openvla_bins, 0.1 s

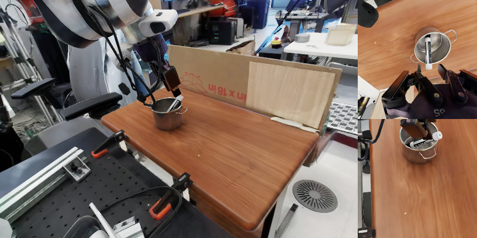R -17 -84 595, 37 70 61, -43 -45 78, 47. Camera 360, -11 -84 -53

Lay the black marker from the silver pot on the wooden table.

129 129 129 128 128 128 136
